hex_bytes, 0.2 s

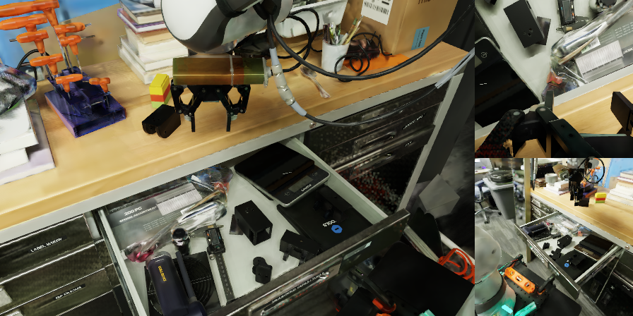R -51 416 590, -4 100 2, -100 -4 -9, 59. Camera 842, 0 64 77, 100 0 0

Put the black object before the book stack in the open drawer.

7239117C5816808928000
